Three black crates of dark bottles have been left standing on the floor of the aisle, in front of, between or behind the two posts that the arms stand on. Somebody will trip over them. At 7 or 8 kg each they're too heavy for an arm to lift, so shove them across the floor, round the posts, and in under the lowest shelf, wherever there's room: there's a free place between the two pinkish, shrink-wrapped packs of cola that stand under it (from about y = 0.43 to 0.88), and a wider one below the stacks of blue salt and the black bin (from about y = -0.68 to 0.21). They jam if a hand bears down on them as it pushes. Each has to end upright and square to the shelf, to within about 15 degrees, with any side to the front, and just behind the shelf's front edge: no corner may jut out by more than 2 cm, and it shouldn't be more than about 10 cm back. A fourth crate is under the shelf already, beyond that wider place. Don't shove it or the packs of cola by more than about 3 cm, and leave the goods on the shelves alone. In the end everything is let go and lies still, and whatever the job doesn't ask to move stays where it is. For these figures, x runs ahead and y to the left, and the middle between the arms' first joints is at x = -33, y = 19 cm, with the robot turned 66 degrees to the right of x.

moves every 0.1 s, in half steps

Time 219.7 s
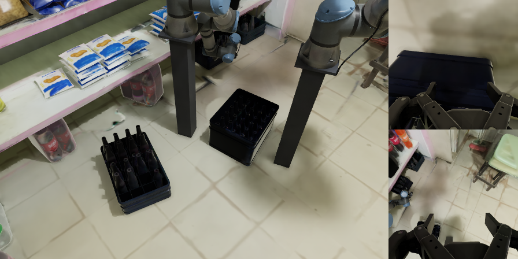C549 R671591593517590540593499463088 L536848734468582548428512432088

L503496507
L491494507
L486492510
L487488516
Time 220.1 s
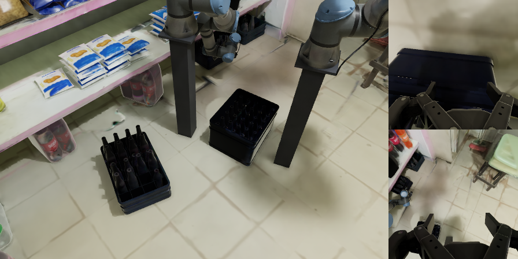C549 R671591593517590540593499463088 L535848735468582548428512431088

L489488517
L490488515
L490488515
L485486518
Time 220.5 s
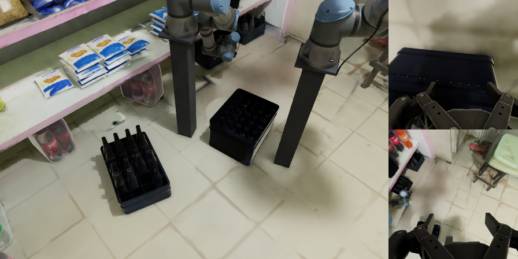C549 R671591593517590540593499463088 L535848735468582547428512432088

L500500500500500500500
L500500500
L512512478
L509508483
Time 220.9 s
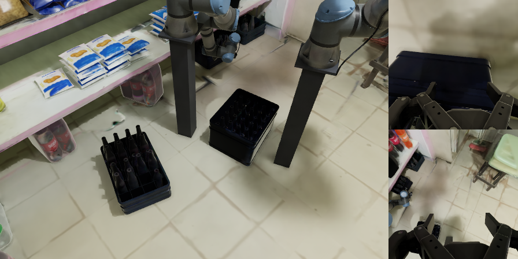C549 R671591593517590540593499463088 L535848734469582548428512432088

L506502499
L496498501
L491494507500498500500
L486490510
